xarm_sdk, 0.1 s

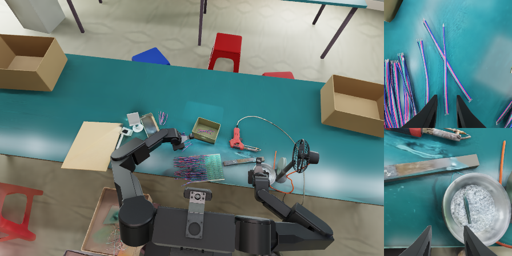R 350 -316 104, 57 -11 -82, 1 -99 14, 35. L 508 119 16, 9 -24 -97, -95 -32 0, 21. Camera -102 18 1269, 52 3 -86, 10 -99 2
right.set_servo_cartesian([350.3, -316.4, 103.5, 170.0, -34.0, 6.2])
right.set_gripper_position(298)
left.set_servo_cartesian([508.0, 118.7, 15.5, -179.7, -14.8, -71.2])
left.set_gripper_position(177)

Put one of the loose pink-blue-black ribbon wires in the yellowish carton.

right.set_servo_cartesian([350.4, -316.4, 103.5, 170.1, -34.0, 6.2])
right.set_gripper_position(300)
left.set_servo_cartesian([508.0, 118.7, 10.8, -180.2, -14.0, -71.1])
left.set_gripper_position(11)
